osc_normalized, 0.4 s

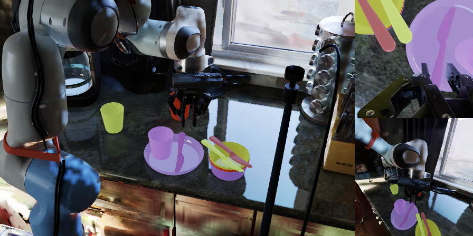R 470 -176 109, -21 -7 -98, -42 91 3, 30. Camera -547 -463 889, 77 25 -59, 30 -95 0

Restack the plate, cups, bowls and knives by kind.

[0.072, 0.148, -0.001, -0.039, 0.066, -0.151, 0.32]
